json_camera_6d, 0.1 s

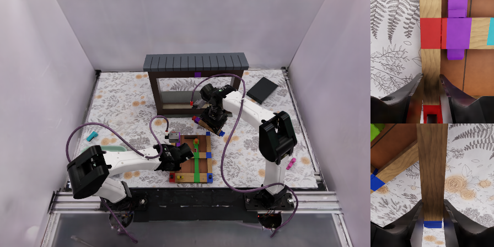R 144 29 975, -10 45 89, 62 -67 41, 22. L -59 184 960, 0 3 100, 100 1 0, 20. Camera 949, -2 -51 -86
{"right": {"position": [0.144, 0.029, 0.975], "rotation": [-0.778, -0.590, 0.214, 0.620, -0.667, 0.413], "gripper": 0.022}, "left": {"position": [-0.059, 0.184, 0.960], "rotation": [0.010, -1.000, 0.028, 1.000, 0.010, -0.005], "gripper": 0.020}}

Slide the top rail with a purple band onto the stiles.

{"right": {"position": [0.089, 0.012, 1.013], "rotation": [-0.957, -0.283, -0.059, 0.213, -0.830, 0.515], "gripper": 0.000}, "left": {"position": [-0.067, 0.196, 0.965], "rotation": [0.026, -0.998, 0.064, 0.999, 0.028, 0.023], "gripper": 0.000}}
